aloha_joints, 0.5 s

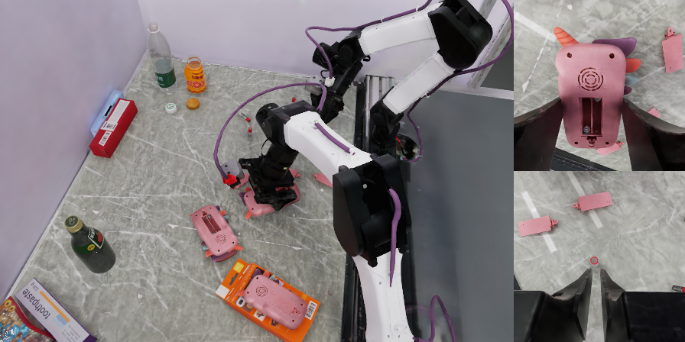R joints -28 68 29 -50 -57 -88, 191 -266 72, 40 73 -54, 88 -48 0, 12. L joints -55 126 107 -70 -22 -87, 271 -28 78, 31 20 -93, 53 -85 0, 67. Camera 216 461 850, 10 -58 -81, -98 -19 1
[-0.953, 2.203, 1.866, -1.223, -0.375, -1.512, 0.78, -0.486, 1.182, 0.500, -0.867, -0.994, -1.539, 0.13]

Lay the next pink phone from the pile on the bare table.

[-1.000, 2.282, 1.816, -1.163, -0.428, -1.735, 0.31, -0.486, 1.182, 0.500, -0.867, -0.994, -1.539, 0.13]
